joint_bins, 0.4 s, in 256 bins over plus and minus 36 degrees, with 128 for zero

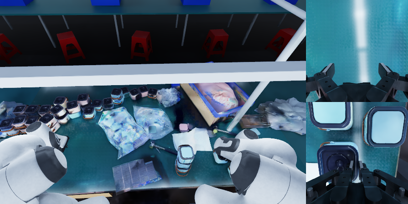R joints -33 -10 -2 -165 -1 156 11, 294 -503 110, 1 -1 -100, -100 0 -1, 9. L joints 15 -2 21 -147 1 146 85, 361 561 140, 0 -1 -100, -100 7 0, 85. Camera -61 11 1114, 65 -4 -76, -5 -100 1

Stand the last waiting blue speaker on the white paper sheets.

128 135 128 128 128 134 128 0 128 128 128 128 128 128 128 254
